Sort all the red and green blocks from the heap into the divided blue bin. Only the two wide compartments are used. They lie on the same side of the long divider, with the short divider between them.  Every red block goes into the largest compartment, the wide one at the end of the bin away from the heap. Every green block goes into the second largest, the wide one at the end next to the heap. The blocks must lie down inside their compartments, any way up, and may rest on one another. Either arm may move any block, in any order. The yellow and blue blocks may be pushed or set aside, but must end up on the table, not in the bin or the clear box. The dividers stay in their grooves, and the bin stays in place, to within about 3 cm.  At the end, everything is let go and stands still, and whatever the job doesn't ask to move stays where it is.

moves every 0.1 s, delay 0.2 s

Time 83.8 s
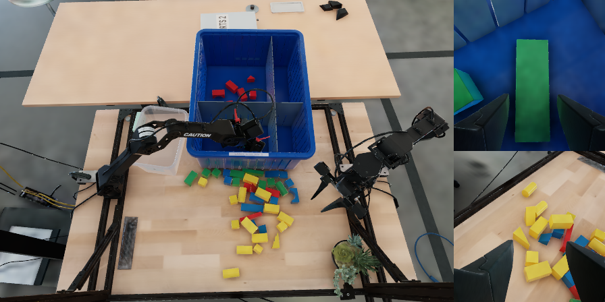C563 R561700304430557456439486578039 L513748387528586544584499447039

L486445488488488490509
L480438484488490491506
L477437480490496493500
L474440473503512501500
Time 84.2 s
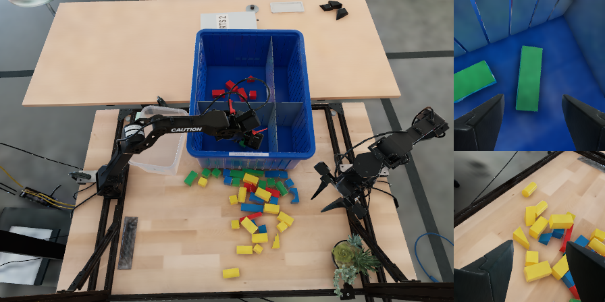C563 R561700304430557456439486578039 L509730383531587539589488456047

L472443468514524507500
L472453465522533513500
L472461466524536515500
L474472467524537517500
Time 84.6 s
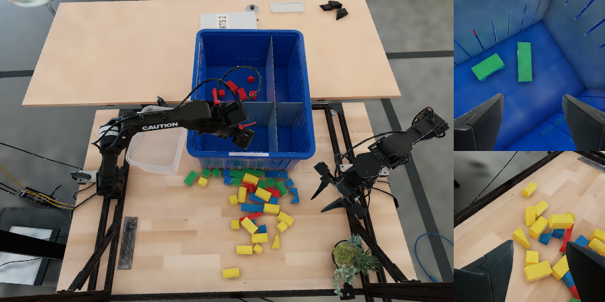C563 R561700304430557456439486578039 L500706371536585538579494438048

L476479468524538518500
L478489470523537519500
L480495471522537520500
L480502473522536521500
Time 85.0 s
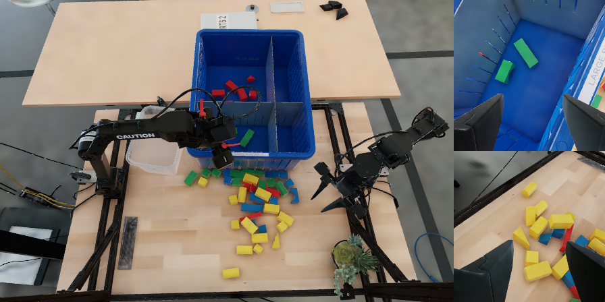C563 R561700304430557456439486578039 L491694357538581544534532412048

L481506475523536522500
L481511478523535524500
L482514480523534524500
L482517483523533525500
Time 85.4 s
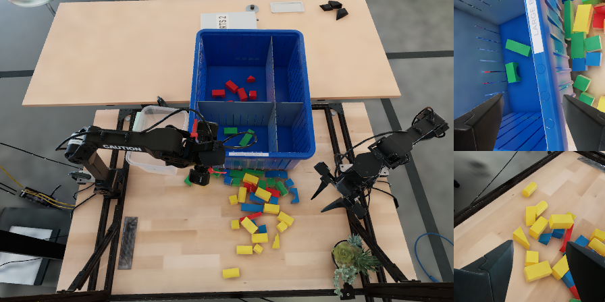C563 R561700304430557456439486578039 L483695346537579548475559423048

L483520485523533525500
L482523487523532526500
L481527488523532527500
L478534491522531529500
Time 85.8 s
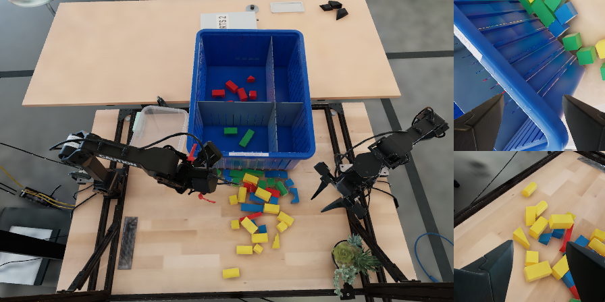C563 R561700304430557456439486578039 L476702339533577555426557465048

L475540491521531530500
L470550492517528527500
L466559493513525525500
L468556495506517518500
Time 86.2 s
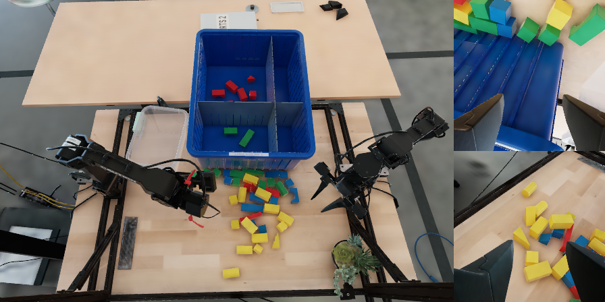C563 R561700304430557456439486578039 L467716335528573562404524515048

L473548495501510511500
L480536497499505506500
L485527498498503504500
L492513499
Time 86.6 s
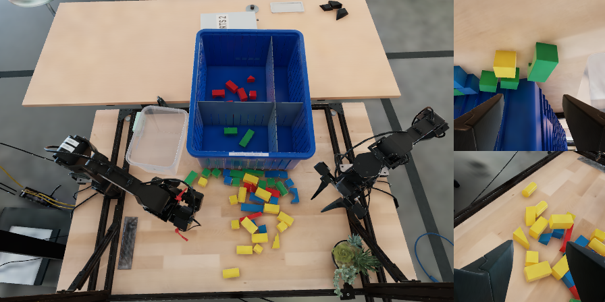C563 R561700304430557456439486578039 L455736332525576561407501537048

L497505500
hold
hold
hold
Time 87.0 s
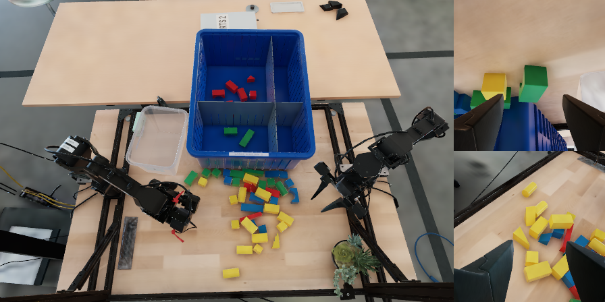C563 R561700304430557456439486578039 L452741332524577559408500538048

hold
L502506504
L504513510
L506517514
L507517514
L506516513
